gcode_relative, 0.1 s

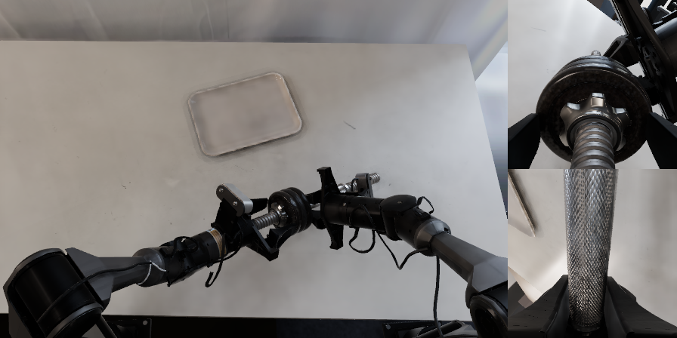R 271 -75 105, 32 65 -69, -81 -19 -55, 25. L 236 -13 137, 47 -78 -41, -70 -61 37, 81. Camera -14 21 930, 41 1 -91, 1 -100 -1

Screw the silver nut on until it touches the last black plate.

T1 G91 G1 X-0.1 Y0.4 Z0.0 A0.0 B0.0 C0.0 S0.0
T2 G91 G1 X-0.2 Y0.7 Z0.1 A-7.0 B13.6 C5.7 S81.9
